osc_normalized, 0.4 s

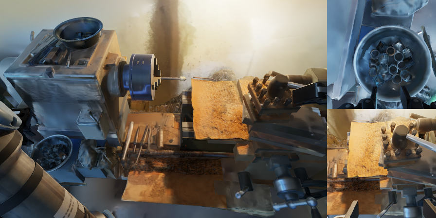R 383 -315 435, 50 -2 -87, -3 -100 0, 88. L 477 602 53, 11 -6 -99, -97 -22 -10, 36. Camera 89 -4 758, 63 5 -77, 6 -100 -2

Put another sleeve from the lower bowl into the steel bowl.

[0.000, 0.000, 0.000, 0.000, 0.000, 0.000, -1.00, -0.002, 0.012, -0.038, 0.003, 0.009, -0.029, 0.18]
